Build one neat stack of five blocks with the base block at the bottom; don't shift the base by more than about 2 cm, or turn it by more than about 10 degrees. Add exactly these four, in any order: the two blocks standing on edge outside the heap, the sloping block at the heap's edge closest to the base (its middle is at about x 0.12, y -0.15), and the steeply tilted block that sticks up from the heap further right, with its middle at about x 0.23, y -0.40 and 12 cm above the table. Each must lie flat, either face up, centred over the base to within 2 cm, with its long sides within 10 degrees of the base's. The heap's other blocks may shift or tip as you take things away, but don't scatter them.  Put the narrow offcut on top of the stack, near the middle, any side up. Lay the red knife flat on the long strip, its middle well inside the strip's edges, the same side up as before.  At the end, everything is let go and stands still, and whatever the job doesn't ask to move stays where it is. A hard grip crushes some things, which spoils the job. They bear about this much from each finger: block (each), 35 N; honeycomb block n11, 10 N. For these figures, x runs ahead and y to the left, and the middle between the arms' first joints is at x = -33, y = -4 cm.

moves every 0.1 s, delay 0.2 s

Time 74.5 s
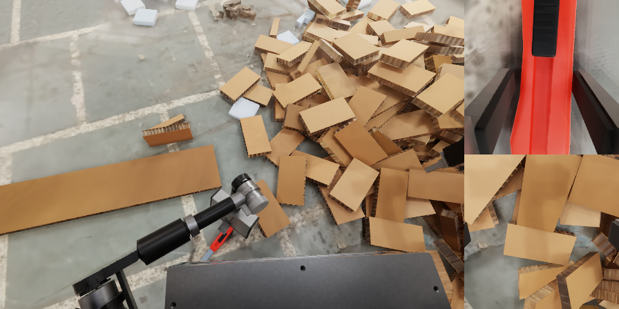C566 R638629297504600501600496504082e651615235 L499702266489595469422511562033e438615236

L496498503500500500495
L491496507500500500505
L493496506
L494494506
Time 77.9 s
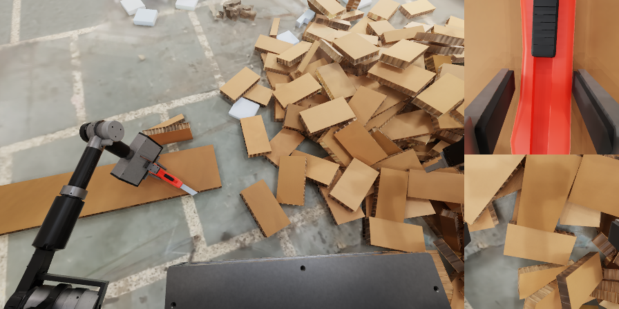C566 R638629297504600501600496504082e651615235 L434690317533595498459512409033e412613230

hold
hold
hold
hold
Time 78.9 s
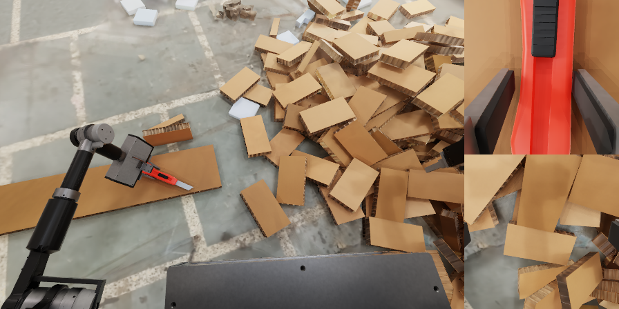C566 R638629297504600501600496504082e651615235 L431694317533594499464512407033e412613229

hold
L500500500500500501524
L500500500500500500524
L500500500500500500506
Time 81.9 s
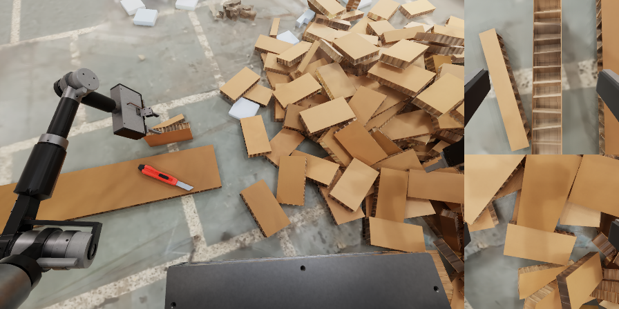C566 R638629297504600501600496504082e651615235 L435670356544588521521512403062e412599252

hold
L501506500501500500495
L502512501501500500495
L503515500
L502514500
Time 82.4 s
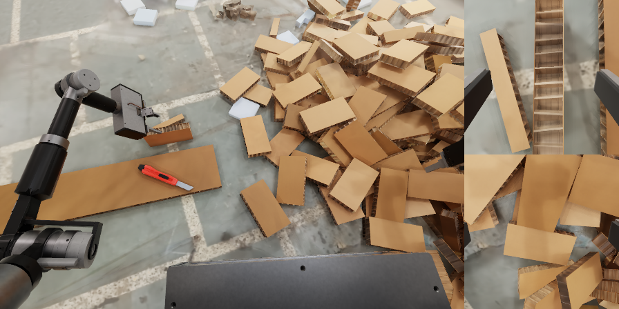C566 R638629297504600501600496504082e651615235 L436673356544587521522513403059e413599252

L502513501
L502514501
L502511501
L503511500500500500495
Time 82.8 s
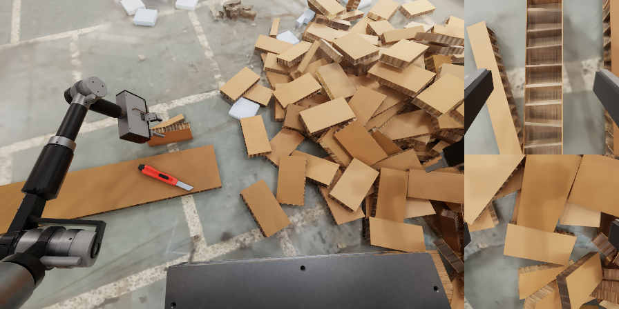C566 R638629297504600501600496504082e651615235 L436678356544588521522513403059e414599253

L504512501500500500495
L504514501500500500494
L504513502500500500495
L502508501
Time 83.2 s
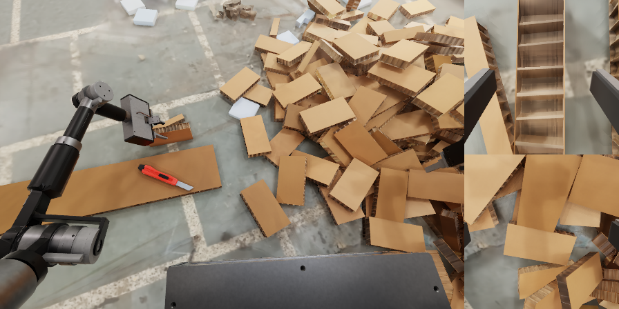C566 R638629297504600501600496504082e651615235 L438684357543588521522513403052e415597255

L502508501
L503511502
L503508501
L502502501500501500495
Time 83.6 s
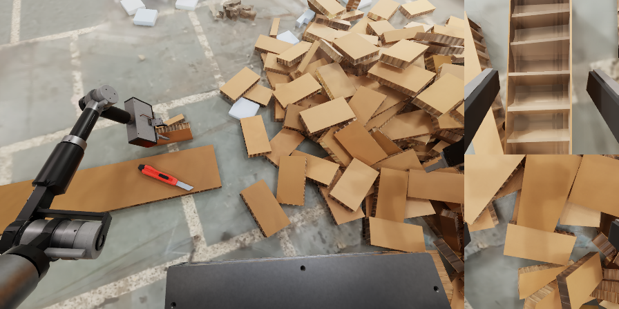C566 R638629297504600501600496504082e651615235 L438688357543588521522513403051e417596257

L500501500500501500495
L500500500500500500489
L500500500500500500489
L500500500500500500489
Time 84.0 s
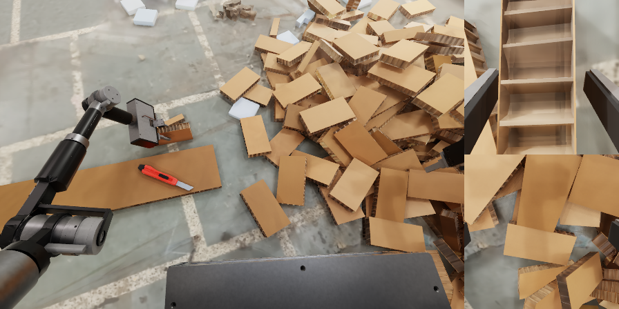C566 R638629297504600501600496504082e651615235 L439690357544588521521512403044e417595258

L500500500500500500489
L500500500500500500489
L500500500500500500489
L500500500500500500489
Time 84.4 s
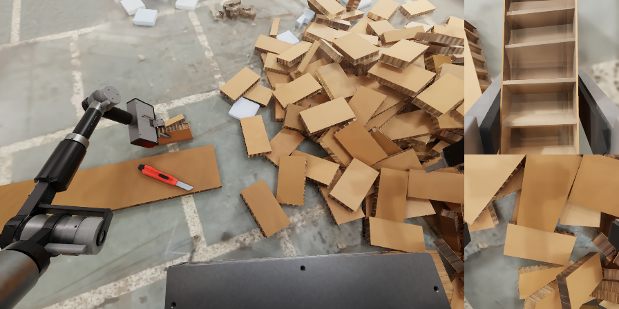C566 R638629297504600501600496504082e651615235 L439689357544588521521512403027e417595258

L500500500500500500495
L500500500500500500495
L500494500500500500495
L500488500500500500505
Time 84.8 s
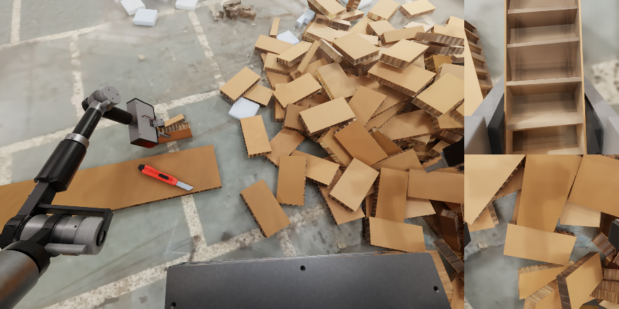C566 R638629297504600501600496504082e651615235 L439689357544588521521512403026e417595258

L500486501
L500486500
L500486500
L499487500
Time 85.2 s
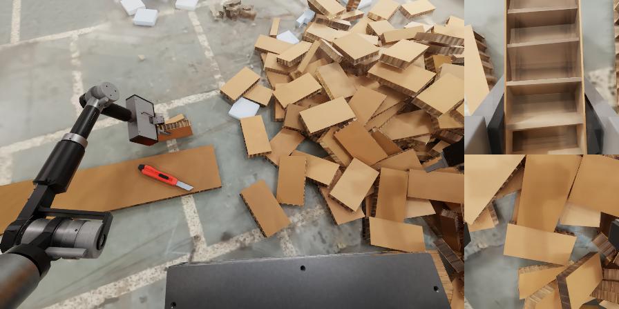C566 R638629297504600501600496504082e651615235 L440684358544587521521512403026e417597256

L499486500
L500489500
L500495500
hold
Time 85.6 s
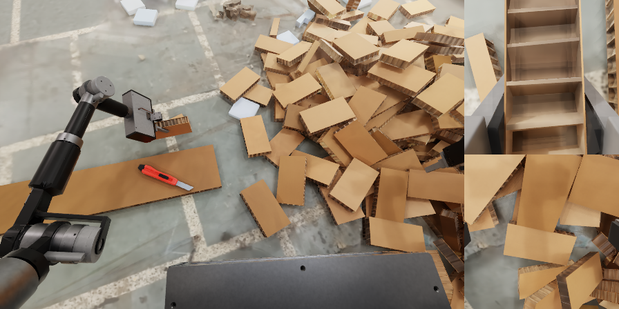C566 R638629297504600501600496504082e651615235 L440679358544587521521513403026e416598255

hold
hold
L505500499502503501500e500502498
L519498497506510501500e498506493
L541496491512521502500e497510488
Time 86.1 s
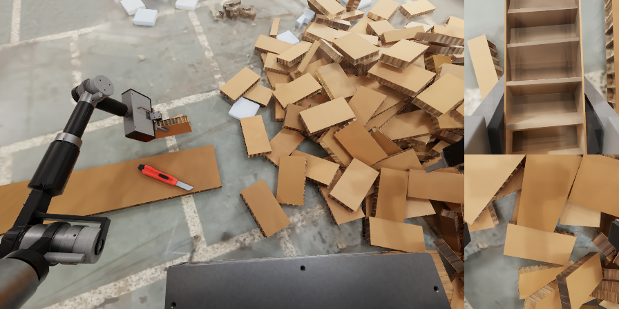C566 R638629297504600501600496504082e651615235 L440678358544587521520513403026e416598254

L564496480516530502500e496514483
L587497461518537499500e496516479
L605496439519542496500e496518475
L615494416518544493500e496518474
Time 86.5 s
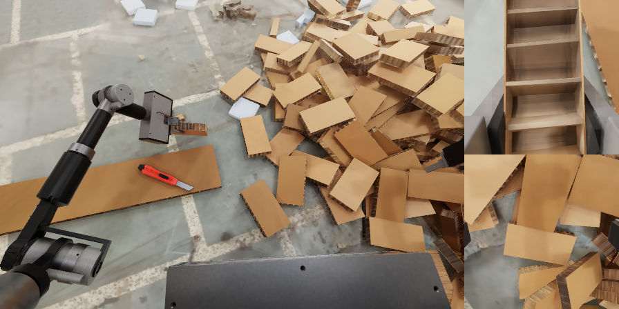C566 R638629297504600501600496504082e651615235 L467675351551583521479537409026e415603247

L615490396515543489500e497517473
L605484385513539486500e498515474
L585480388510532486500e497513476
L560482407506524488500e498510481
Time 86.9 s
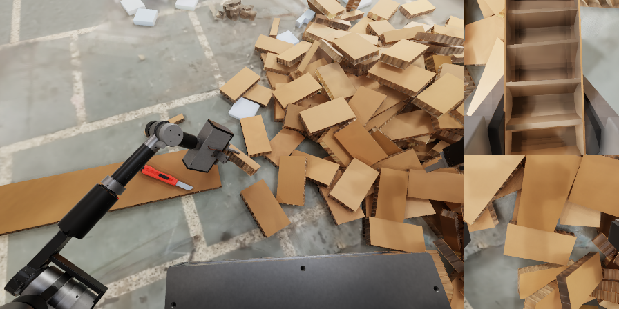C566 R638629297504600501600496504082e651615235 L511670319569572506442560444026e414609238

L534488442503514492500e499506489
L512495477501505497500e500502496
L501499496
hold
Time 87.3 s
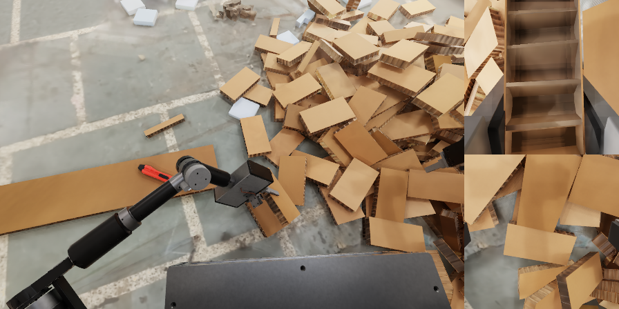C566 R638629297504600501600496504082e651615235 L535664287578562490439572468026e413613231

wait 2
L500506499
L500512499
L500514499499501500500
L499514499
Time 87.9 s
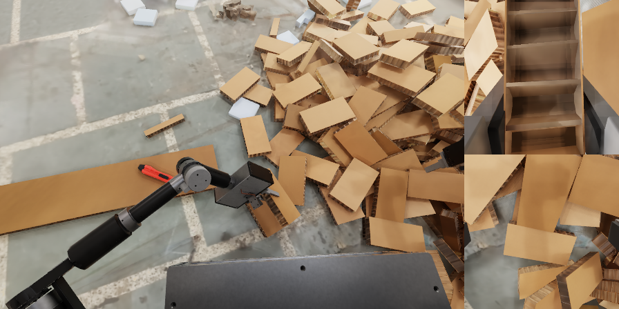C566 R638629297504600501600496504082e651615235 L534666287578562490438572469026e413613231

L500514498
L500511499
L500511499499500500500
L500513499
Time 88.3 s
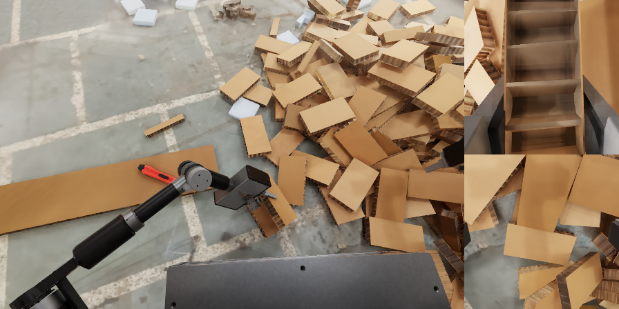C566 R638629297504600501600496504082e651615235 L534672286578562489438572469026e415614231

L500514498499501500500
L500509499
L500507500
L500509500
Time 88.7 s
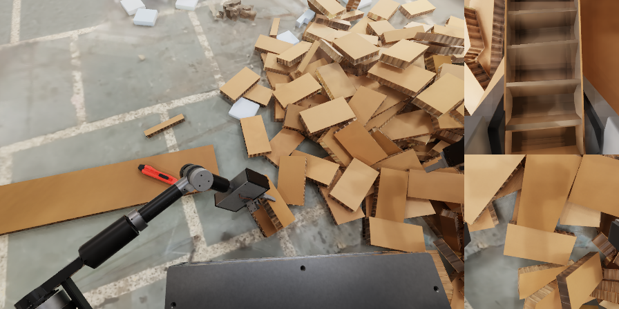C566 R638629297504600501600496504082e651615235 L533677286578562487438572468026e416614230

L500506500
hold
L498500499500500500523
L497500498500500500523
